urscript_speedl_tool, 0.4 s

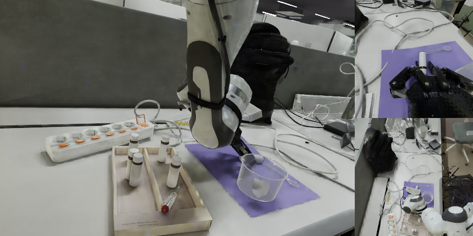R 294 334 622, 75 64 20, 24 2 -97, 39. Camera 350, 6 36 93, 98 -18 0

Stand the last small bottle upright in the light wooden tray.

speedl(in_tool([-0.001, 0.011, 0.000, 0.00, 0.00, 0.00]), a=5)
rq_move(145)
